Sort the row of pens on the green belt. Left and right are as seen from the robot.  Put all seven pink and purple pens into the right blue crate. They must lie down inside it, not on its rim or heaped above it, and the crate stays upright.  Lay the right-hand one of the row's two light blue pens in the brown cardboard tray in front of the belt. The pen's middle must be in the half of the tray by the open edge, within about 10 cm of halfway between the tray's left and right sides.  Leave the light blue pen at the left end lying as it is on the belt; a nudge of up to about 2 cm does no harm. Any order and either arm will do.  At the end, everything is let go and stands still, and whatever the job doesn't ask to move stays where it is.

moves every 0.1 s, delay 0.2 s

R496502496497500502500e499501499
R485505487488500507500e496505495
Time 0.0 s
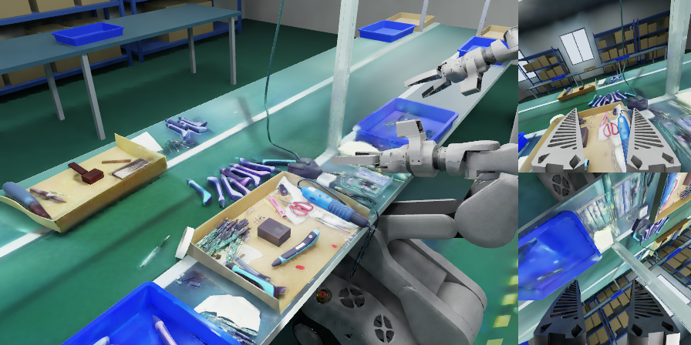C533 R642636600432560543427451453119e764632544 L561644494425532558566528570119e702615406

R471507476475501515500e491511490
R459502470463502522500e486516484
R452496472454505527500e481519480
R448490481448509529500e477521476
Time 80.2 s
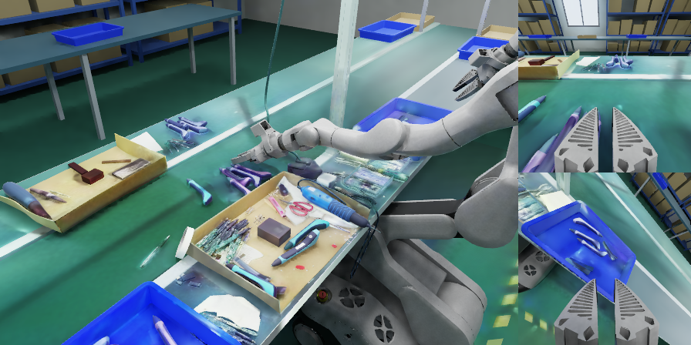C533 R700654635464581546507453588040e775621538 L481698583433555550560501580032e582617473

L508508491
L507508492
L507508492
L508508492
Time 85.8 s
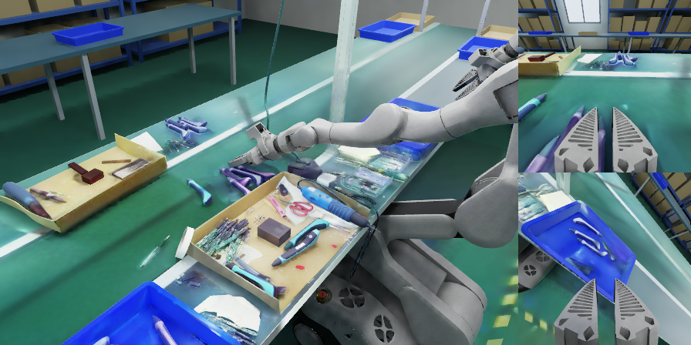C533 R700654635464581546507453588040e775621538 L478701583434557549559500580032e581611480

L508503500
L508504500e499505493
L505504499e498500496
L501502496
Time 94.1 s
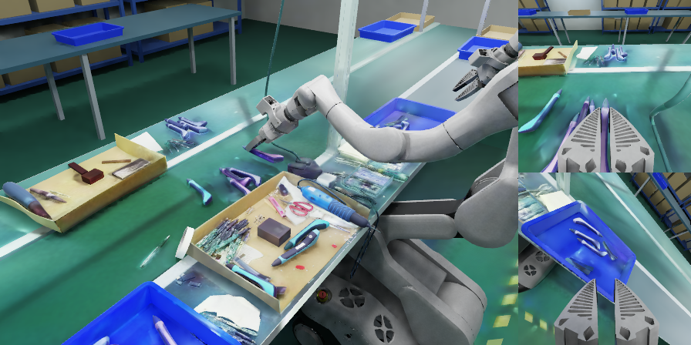C533 R700654635464581546507453588040e775621538 L494680571447573544564501577018e578618462

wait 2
L514498501501504501490
L528497503501507502490
L534500500501509502490
L536500499501509501490
L536501498501510501490e501506474
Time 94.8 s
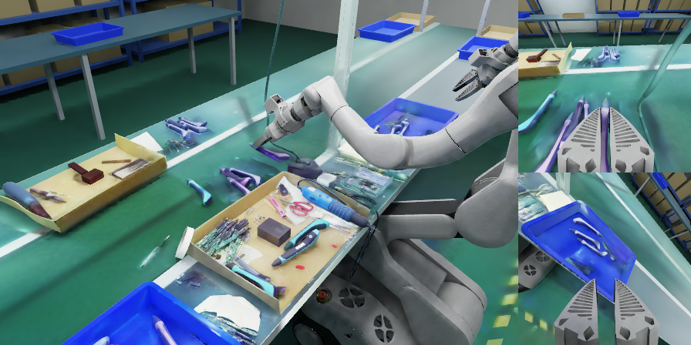C533 R700654635464581546507453588040e775621538 L502678573449571548569500572018e579621459

L521501498500506501490e496498481
L515500494500505502490
L526497498501508502490
L536500499501510501490
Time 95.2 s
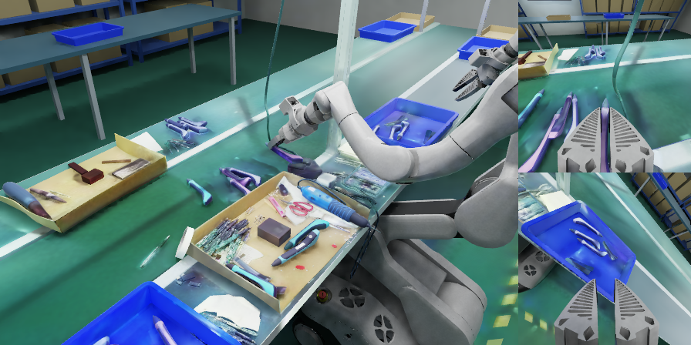C533 R700654635464581546507453588040e775621538 L515678573455570555577500563018e580624450

L523502498500506500490e496495484
L523503498500506500490e494492483
L524497497501508502490
L533498498501510502490
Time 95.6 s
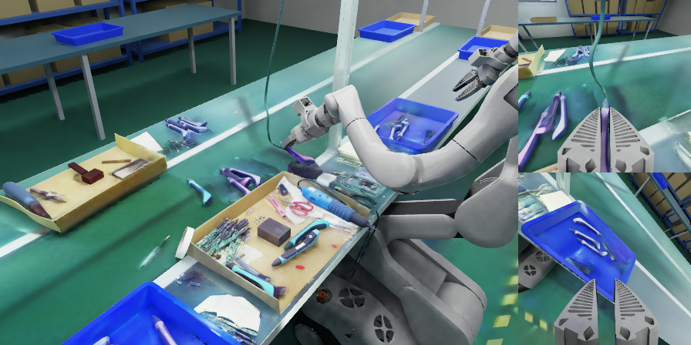C533 R700654635464581546507453588040e775621538 L527678574461569561584499554018e581625444

L522501498500506501490
L522501499500506500490e495491489
L531501501500508500490e494489487
L530497500501509502490
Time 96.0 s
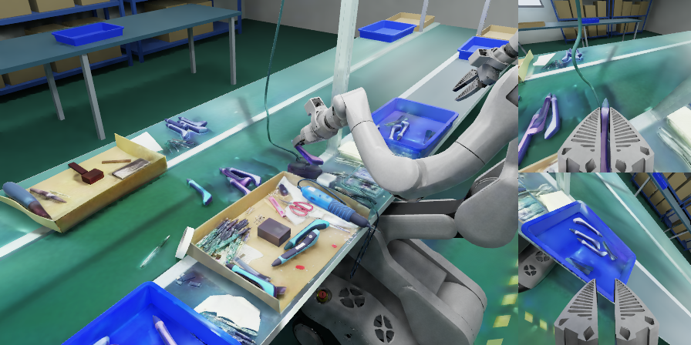C533 R700654635464581546507453588040e775621538 L539677574467568565590500545018e580623438

L520497500501506501490
L521500500500506500490
L530500502500508500490
L536501503500509501490e495491494
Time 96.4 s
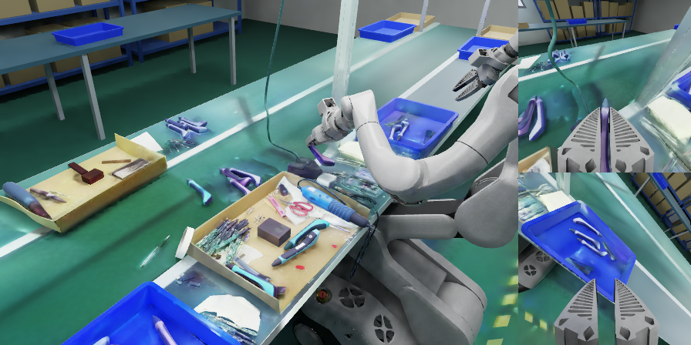C533 R700654635464581546507453588040e775621538 L550677574474567569594500535018e579620434

L521502501500506501490e494490496
L516496504501505501490
L526497507500507501490
L535498508500509501490
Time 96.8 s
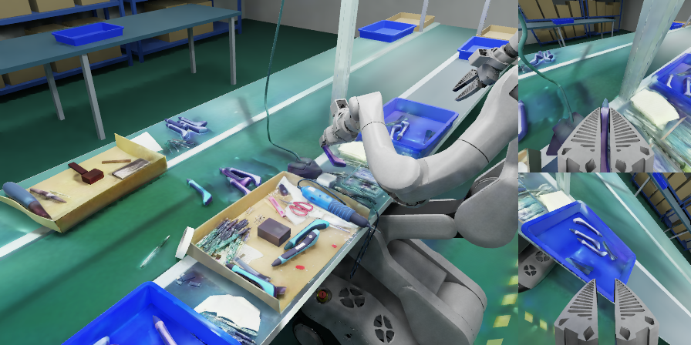C533 R700654635464581546507453588040e775621538 L562677575482568571597500525018e578618432

L521498506501506501490
L521498507501505500490
L528498510500507500490e495495509
L535498512500508500490e494495512
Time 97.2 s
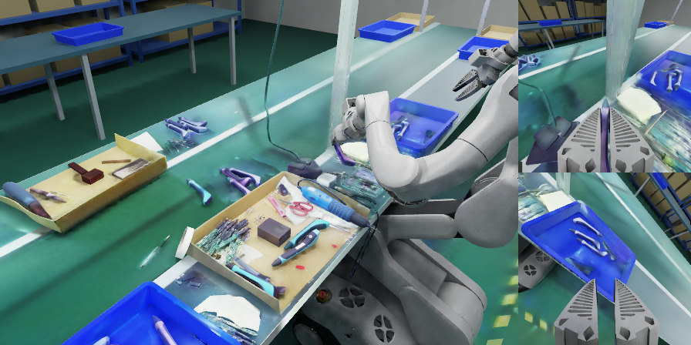C533 R700654635464581546507453588040e775621538 L573677578489567573599500515018e577618434

L519494510501505501490
L519495511501505501490
L528497514501506500490
L534497516500507500490
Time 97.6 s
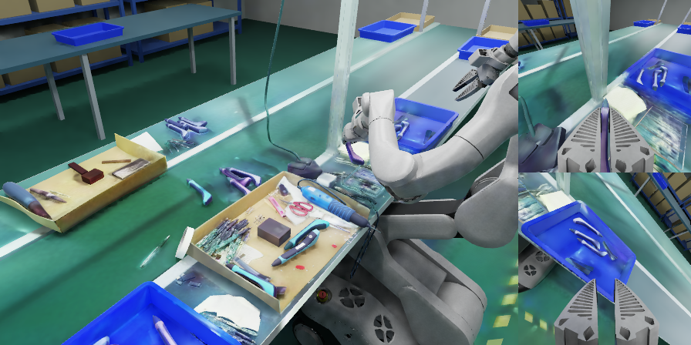C533 R700654635464581546507453588040e775621538 L585677581495568573600500506018e576618437

L521497511500505501490
L518497512500505501490e495494515
L525499515500506501490e495494520
L528495520500506500490
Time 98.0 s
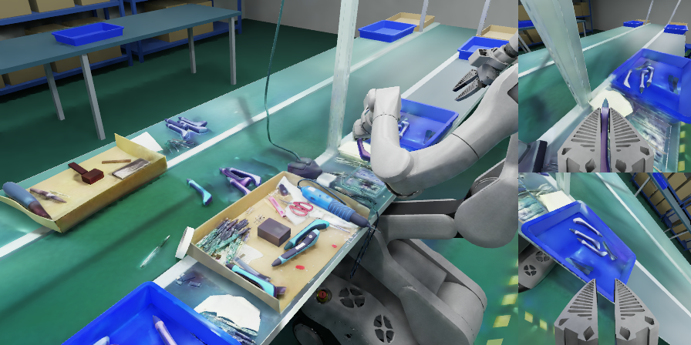C533 R700654635464581546507453588040e775621538 L596677586502568573600500498018e576618443

L517495514500503500490
L518497514500504500490
L526500516499505500490
L530498520499506501490
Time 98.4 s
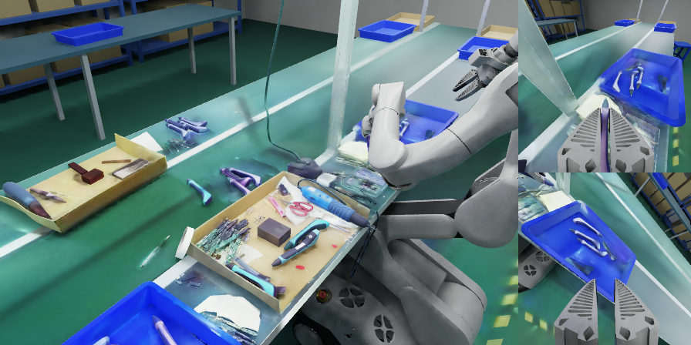C533 R700654635464581546507453588040e775621538 L606676591507568573600500490018e576617451

L519498514500504501490e497490520
L517497515500503501490e496488520
L519495520500503501490
L528495523500505500490
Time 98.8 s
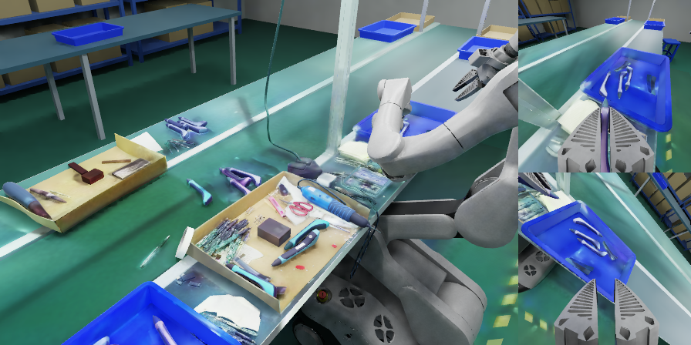C533 R700654635464581546507453588040e775621538 L618677596512569571599500483018e576616460

L519497515500504500490
L518498515499504501490
L523500518499504501490e505487529
L529498522499505501490e507485533
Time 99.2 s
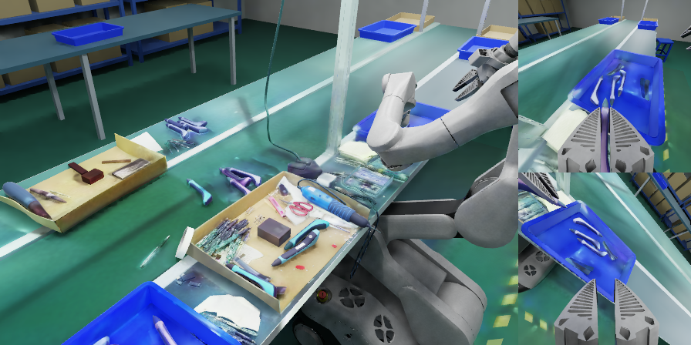C533 R700654635464581546507453588040e775621538 L627676603516570570597500478018e578614470

L516494518
L518495517500503501490
L525500518499504501490
L530500521499505501490
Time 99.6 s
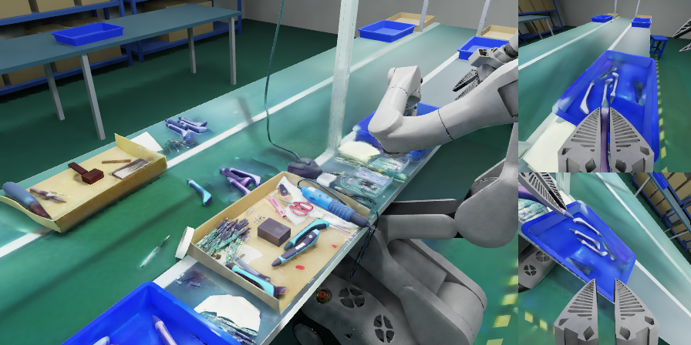C533 R700654635464581546507453588040e775621538 L637676610519571568596500472018e581610480

L519499515499503500490
L519498515500502500490e509487520
L524500519500503501490e513485525
L527498522500504501490
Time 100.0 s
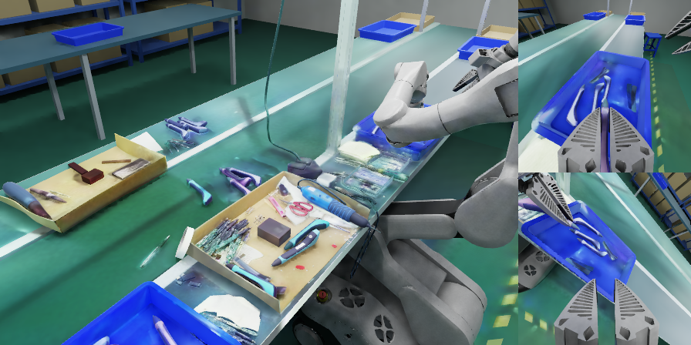C533 R700654635464581546507453588040e775621538 L647676615523572565594500467017e586607490

L527499521500504501490
L527502519500503501490
L518511513
L509520508
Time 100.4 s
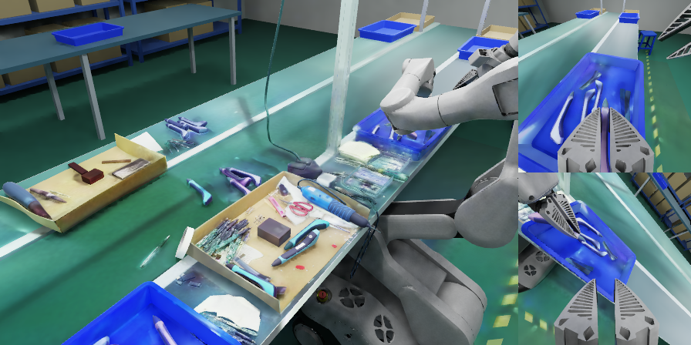C533 R700654635464581546507453588040e775621538 L658677622525573563593500462017e592603499

L502527504
L500529502
L499526501
L499522501
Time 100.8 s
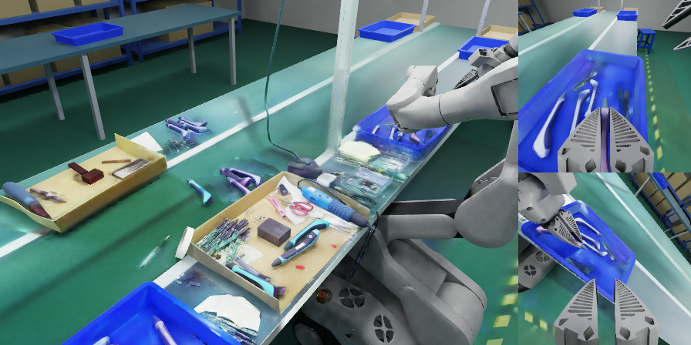C533 R700654635464581546507453588040e775621538 L662685625526573563592501461017e597604502

L499518501
L499516501
L499510501500501500515
L498504501500501500515
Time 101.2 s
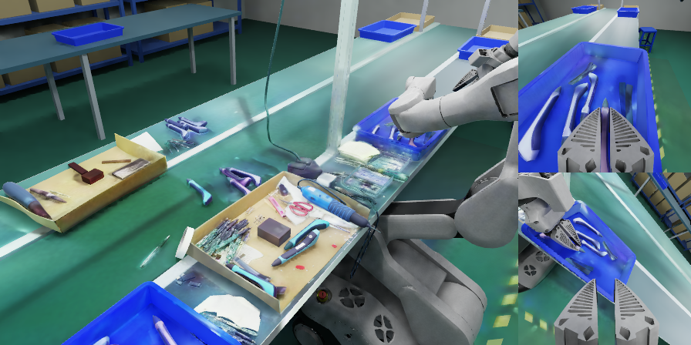C533 R700654635464581546507453588040e775621538 L662694625526573563592501462017e599606502

L497500502500500500513
L497500501
L497500501
L497500501
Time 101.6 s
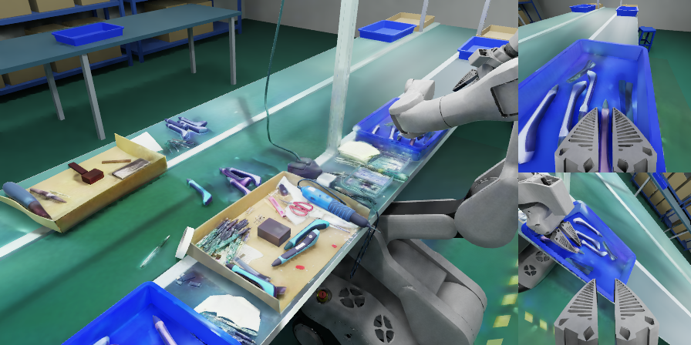C533 R700654635464581546507453588040e775621538 L662696625527573562592500461030e599607502

L498500501
L496491495
L493481488
L493476480500500500506
L492475476500500501506
L493478473
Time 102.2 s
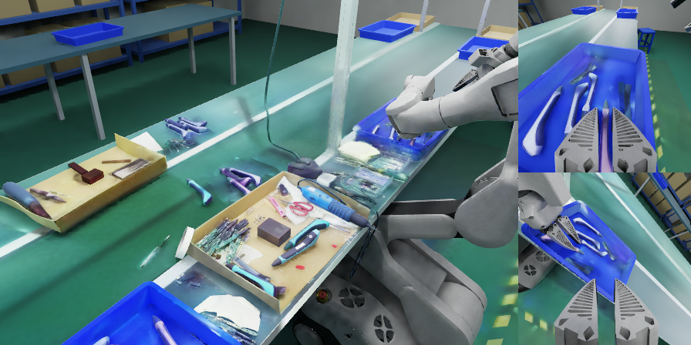C533 R700654635464581546507453588040e775621538 L661690622527573563592500461031e596607499

L494481472
L494490469
L494497466
L494498467
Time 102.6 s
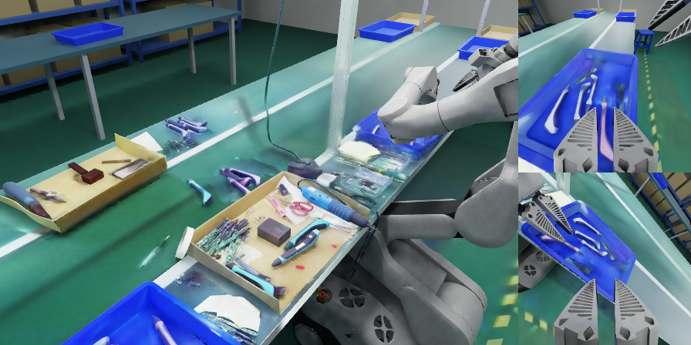C533 R700654635464581546507453588040e775621538 L658680613526573563592501461035e588608492

L494494470
L494484469
L494475466e481491479
L494474468e480484482
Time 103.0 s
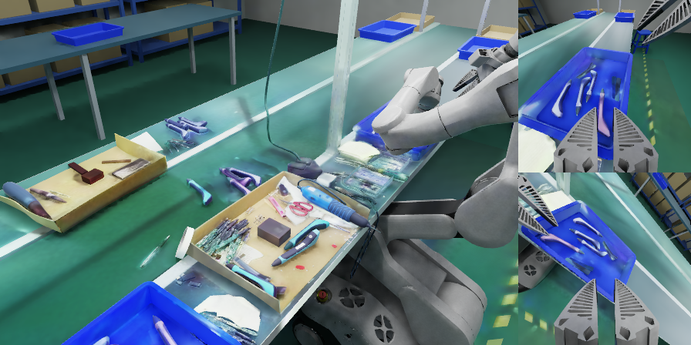C533 R700654635464581546507453588040e775621538 L656676601526573563592501461035e582610483

L490474475
L493484487
L497497495
L500501498
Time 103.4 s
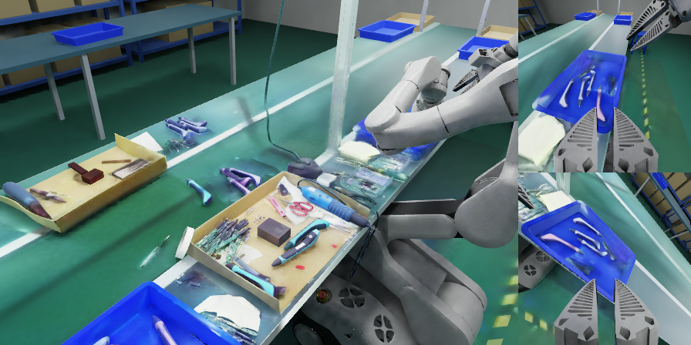C533 R700654635464581546507453588040e775621538 L654667590526573563592500461035e577607477

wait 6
L487502503500496499500e497500494
L449507512500484497500e492500481
L395514518500469495500e486500464
L340523510499456495500e483498449
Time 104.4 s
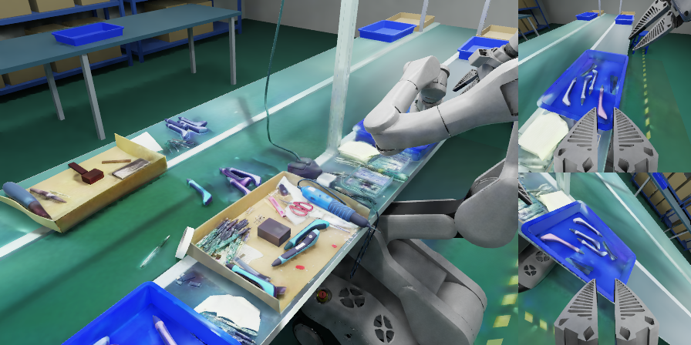C533 R700654635464581546507453588040e775621538 L649667590524573564594500466035e575606474

L391519500499471498500e490498466
L372521481499467499500e491495461
L318522453499452500500e491490446
L364516459499465501500e494492461
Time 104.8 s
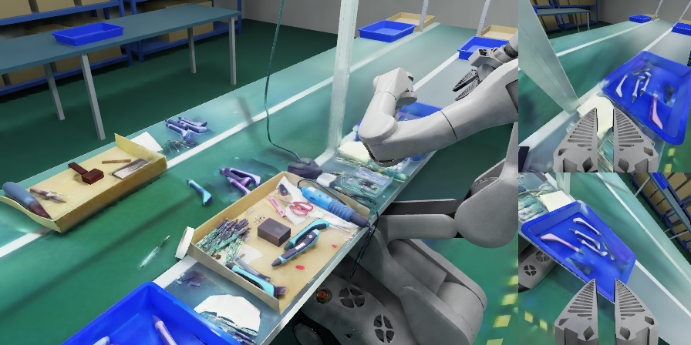C533 R700654635464581546507453588040e775621538 L601673593496572569599495512035e570605459

L373513438499467502500e497490462
L351507412499459503500e499486455
L393505433499471504500e500490469
L426502440499479503500e501491476
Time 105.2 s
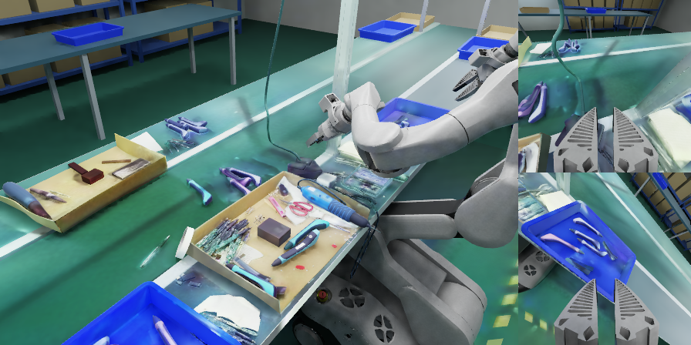C533 R700654635464581546507453588040e775621538 L541678572460572556579497561035e568601443

L442500449500483502500e501492481
L463499468500489502500e501495489
L491501491500497501500
L498501499
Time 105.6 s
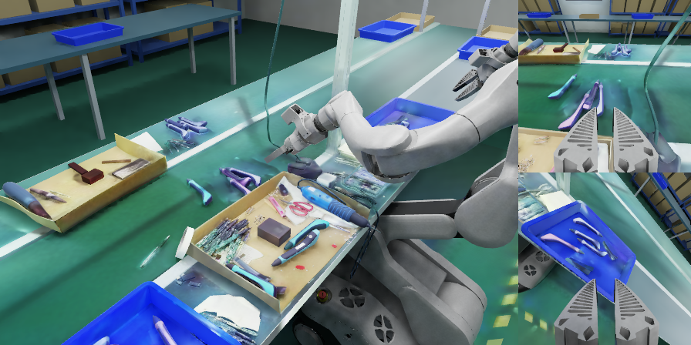C533 R700654635464581546507453588040e775621538 L511678550442571541558500582035e568598432

hold
hold
hold
L493508504
L487516509
